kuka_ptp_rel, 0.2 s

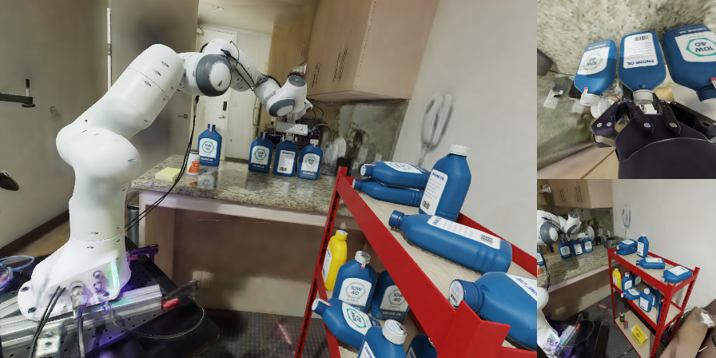R joints 3 36 1 -72 35 144 -53, 870 113 195, 59 38 -71, -55 84 0, 41. Camera -196 -661 342, 75 61 -27, 66 -74 15

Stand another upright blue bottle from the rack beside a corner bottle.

PTP_REL {A1 -0.04, A2 -0.04, A3 0.02, A4 -0.04, A5 -0.05, A6 -0.02, A7 0.00}
GRIP(1.1)
